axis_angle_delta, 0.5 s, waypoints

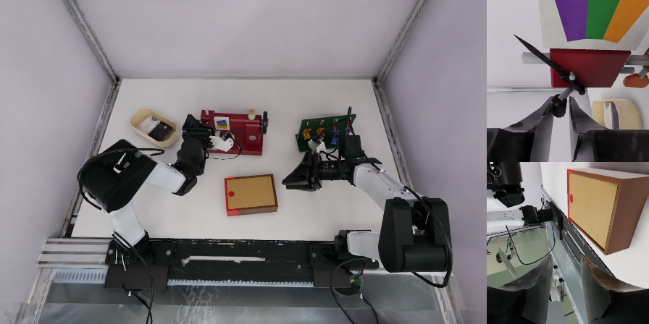R 192 -144 136, 15 91 -38, 4 -39 -92, 30. L 399 165 160, 100 -5 -5, -5 -6 -100, 15. Camera -147 -22 874, 48 2 -88, 2 -100 -1

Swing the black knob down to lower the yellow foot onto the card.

right rotation: 0.66 -0.35 0.67 0.1; gripper: 3.0
left position: -0.7 0.0 -3.2; rotation: 0.51 0.86 -0.05 2.8; gripper: 1.3
